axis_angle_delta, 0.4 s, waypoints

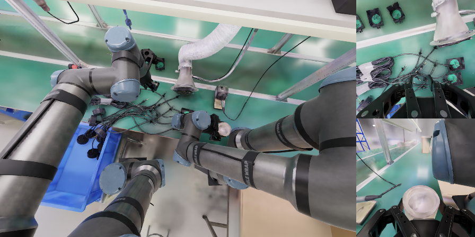R 223 -280 83, -5 -89 -45, -100 6 0, 82. L 423 133 216, 12 -6 -99, -41 -91 0, 40. Camera 72 2 769, 31 -2 -95, -3 -100 2

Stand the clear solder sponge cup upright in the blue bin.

right position: 6.8 8.2 2.3; rotation: -0.01 0.01 1.00 22.1; gripper: 4.2
left position: 0.0 0.0 0.0
